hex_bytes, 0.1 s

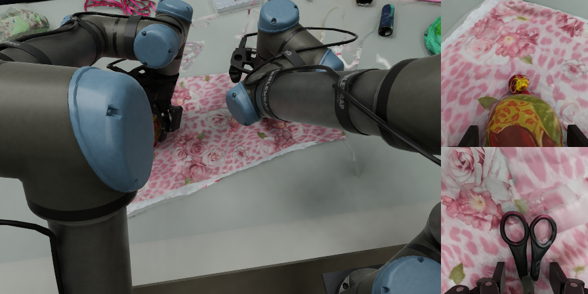R 116 838 551, 1 100 0, 24 0 97, 48. L -183 831 472, -31 82 -48, -84 0 54, 88. Camera 856, 0 89 46, 100 0 0

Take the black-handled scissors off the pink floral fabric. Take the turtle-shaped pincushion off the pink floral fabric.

80780380280080080072B8027FD808800800800000
